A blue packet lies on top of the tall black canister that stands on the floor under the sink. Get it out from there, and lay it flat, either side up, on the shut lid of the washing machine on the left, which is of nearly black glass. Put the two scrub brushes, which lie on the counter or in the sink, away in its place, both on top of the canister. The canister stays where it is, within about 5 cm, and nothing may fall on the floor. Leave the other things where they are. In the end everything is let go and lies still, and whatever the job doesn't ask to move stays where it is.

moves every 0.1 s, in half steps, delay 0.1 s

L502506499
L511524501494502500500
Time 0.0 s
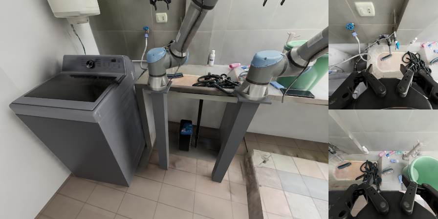C538 R665510508511589545597500476088 L498510556514588546596499472088

L523552500485504500500
L537582500475508500500
L550610495469510502500
L565632487462512506500
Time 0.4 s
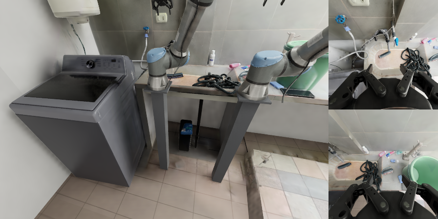C538 R665510508511589545597500476088 L503520556516592536595496469088

L575650472457516511500
L585664455455518518500
L588674435455522524500
L587678415457524532500
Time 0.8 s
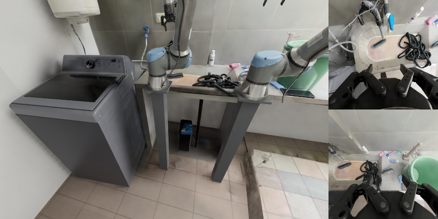C538 R665510508511589545597500476088 L517548550510599509592494461088

L580678396459528542500
L567672379465532549500
L549664365471536555500
L529650360480540557500
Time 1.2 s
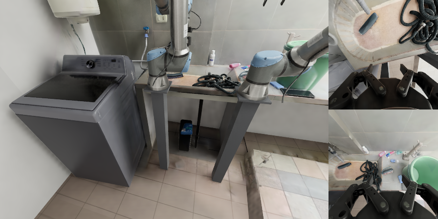C538 R665510508511589545597500476088 L531580530482597484583506445088

L508632359489544559500
L487614367496546557500
L470596380502548555500
L460578397510550551500
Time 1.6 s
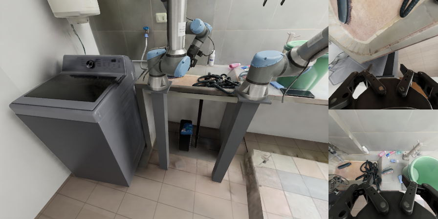C538 R665510508511589545597500476088 L532604505445582488558529424088

L454560413514550546500
L450546430517548541500
L453534448518544535500
L459524463517540526500
